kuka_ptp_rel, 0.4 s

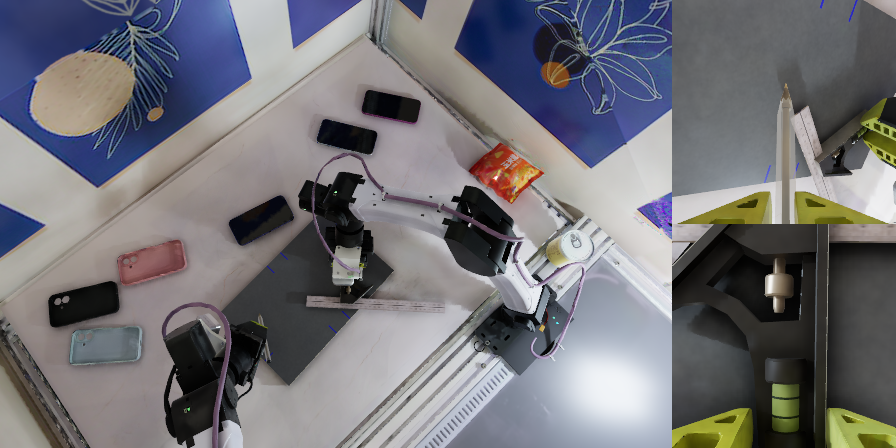R joints 24 128 100 -72 -22 -114, 328 -95 40, -31 28 -91, 69 72 -1, 26. L joints -15 89 70 -48 27 -45, 323 137 156, 20 -53 -83, 37 -74 56, 7. Camera 195 58 999, 22 -20 -96, -66 -75 0

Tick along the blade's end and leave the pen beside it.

R: PTP_REL {A1 0.01, A2 -0.06, A3 -0.80, A4 0.95, A5 0.13, A6 0.01}
R: GRIP(49.6)
L: GRIP(0.0)
